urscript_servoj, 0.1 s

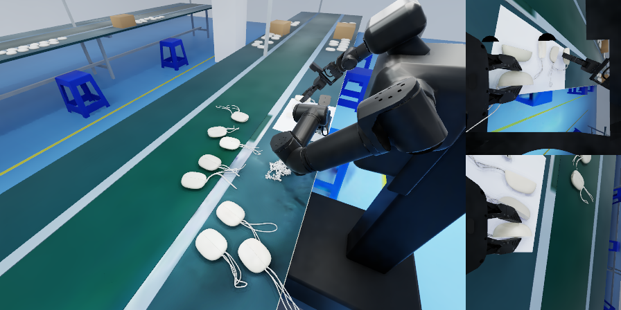R joints -48 -108 94 -98 -83 4 15, 332 -612 44, 54 7 -84, 14 -99 1, 45. L joints -47 2 -87 -104 57 53 18, 177 -318 50, 5 -72 -69, -100 -8 0, 44. Camera 154 727 696, 34 -66 -67, -89 -46 0
servoj([-0.8462, -1.8790, 1.6477, -1.7175, -1.4521, 0.0746, 0.2532]) # right
rq_move(148) # right
servoj([-0.8189, 0.0362, -1.5204, -1.8138, 0.9940, 0.9196, 0.3136]) # left
rq_move(151) # left

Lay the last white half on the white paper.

servoj([-0.8346, -1.8293, 1.6958, -1.6622, -1.4563, 0.0219, 0.2533]) # right
rq_move(255) # right
servoj([-0.8263, 0.0177, -1.5813, -1.7401, 0.9349, 0.8580, 0.2365]) # left
rq_move(255) # left
